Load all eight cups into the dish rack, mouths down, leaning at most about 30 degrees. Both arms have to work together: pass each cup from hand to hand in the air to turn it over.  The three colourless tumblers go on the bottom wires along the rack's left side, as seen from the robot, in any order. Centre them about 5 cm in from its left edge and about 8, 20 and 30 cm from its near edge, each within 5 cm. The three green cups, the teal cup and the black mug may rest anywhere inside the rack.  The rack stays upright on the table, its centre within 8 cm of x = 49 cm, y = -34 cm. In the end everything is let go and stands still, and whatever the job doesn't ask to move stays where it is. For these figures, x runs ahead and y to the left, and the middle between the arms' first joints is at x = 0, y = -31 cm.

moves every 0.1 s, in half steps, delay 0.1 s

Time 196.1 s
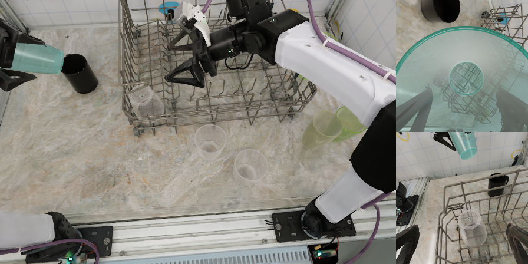C564 R485607342406535495500515599095 L420604340542574553541432561071

R517448489490510523500 L602440470499506454490
R517446489490512525500 L604442471498508452490
R517444489489512526500 L607444472497510450490
R518450491490510523500 L594452477498510456490
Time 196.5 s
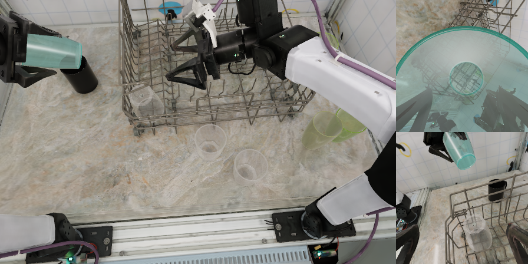C564 R487604339404527499505521598095 L433598339557565551529426561071

R516446492490512525500 L596462477495514455490
R518448491490512525500 L599468478493516452490
R517454494493510522500 L584474479492514459490
R515452494493512522500 L584474479493516461490
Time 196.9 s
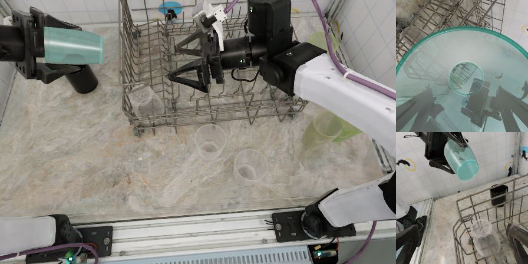C564 R488601336402518502507528596095 L446596339571555545520424562071

R516454496495512521500 L579472479494516462490
R516462496494512519500 L574478478495516464490
R513462498496512518500 L567478477494514467490
R511464499497512515500 L556476478496514471490
